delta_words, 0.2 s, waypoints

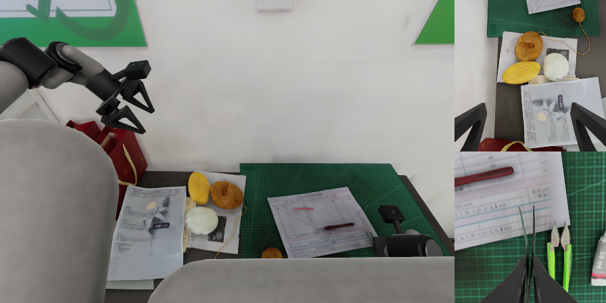R 401 636 237, 3 93 38, 100 -1 -5, 7. L -206 331 440, 57 82 -2, -3 0 -100, 79. Base. Camera 685, -1 71 70, 100 2 0

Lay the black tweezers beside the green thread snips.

R left 3 down 1 near 6 tipaway 0 close 6 L right 0 close 1
